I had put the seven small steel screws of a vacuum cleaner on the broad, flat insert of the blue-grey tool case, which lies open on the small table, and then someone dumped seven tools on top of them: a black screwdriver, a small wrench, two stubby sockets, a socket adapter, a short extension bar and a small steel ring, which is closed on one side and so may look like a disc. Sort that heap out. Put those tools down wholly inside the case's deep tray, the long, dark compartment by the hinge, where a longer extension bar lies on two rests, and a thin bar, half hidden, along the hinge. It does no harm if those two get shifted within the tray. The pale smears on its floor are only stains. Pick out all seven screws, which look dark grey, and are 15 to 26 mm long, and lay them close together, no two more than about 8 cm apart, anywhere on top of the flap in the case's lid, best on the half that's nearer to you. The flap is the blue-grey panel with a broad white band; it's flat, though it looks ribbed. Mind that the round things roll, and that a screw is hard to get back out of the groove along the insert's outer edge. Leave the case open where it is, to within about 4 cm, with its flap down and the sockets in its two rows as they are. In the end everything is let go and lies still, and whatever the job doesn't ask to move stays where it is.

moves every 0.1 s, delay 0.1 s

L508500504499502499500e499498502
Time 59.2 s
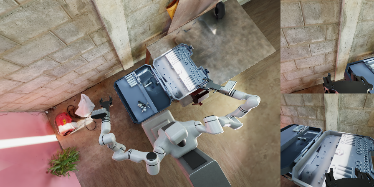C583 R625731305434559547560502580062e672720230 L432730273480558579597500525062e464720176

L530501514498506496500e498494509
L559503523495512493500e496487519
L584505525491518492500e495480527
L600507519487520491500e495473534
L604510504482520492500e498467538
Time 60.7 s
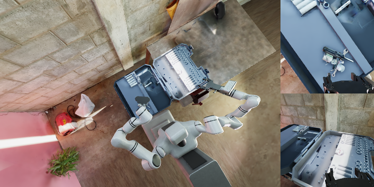C583 R625731305434559547560502580062e672720230 L508745246502600501600498492062e471680210

hold
hold
hold
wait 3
L504502502500492500460
L507503504500484500460
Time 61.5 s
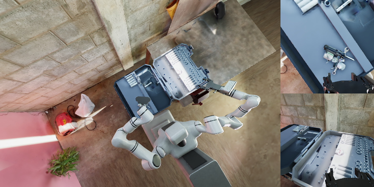C583 R625731305434559547560502580062e672720230 L507745245500600500600500496056e472678211

L511503505500483500464
L511503505500483500482
L511504505501483500493e505493504
L511504505501483500500e505493503
L511502505500483499500
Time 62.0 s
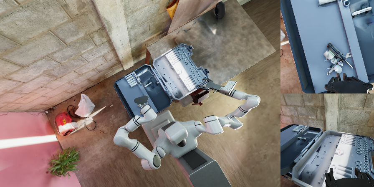C583 R625731305434559547560502580062e672720230 L512747247499600500595501530013e474676214

L511502505500483499500
L511503504500483500500
L511504504500483500500
L512504505500483499500
L511503505500483499500
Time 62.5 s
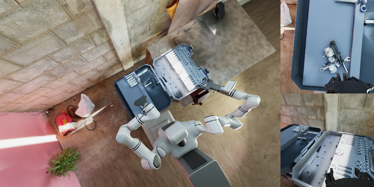C583 R625731305434559547560502580062e672720230 L516748250500600500579500561013e477675216

L510503505500484500500
L509503504500487500500
L508502503500490500500
L507502503500490500500
L508503504500489500500
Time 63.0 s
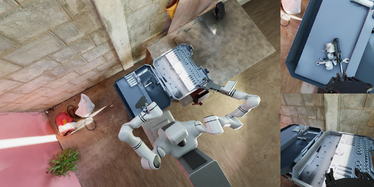C583 R625731305434559547560502580062e672720230 L520749251500600500560500580013e480675219

L508503504500488500500
L506502502500494499500
L503501501
hold
hold
